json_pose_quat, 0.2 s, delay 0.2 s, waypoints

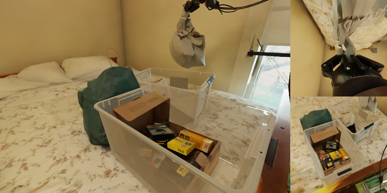R 791 -106 538, 77 3 -63, -3 100 1, 13. Camera 168 783 441, 68 -60 -42, -66 -75 -1
{"arm": {"position": [0.791, -0.106, 0.538], "rotation": [0.427, -0.011, 0.904, 0.010], "gripper": 0.013}}

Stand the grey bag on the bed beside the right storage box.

{"arm": {"position": [0.786, -0.113, 0.546], "rotation": [0.420, -0.003, 0.908, 0.004], "gripper": 0.000}}
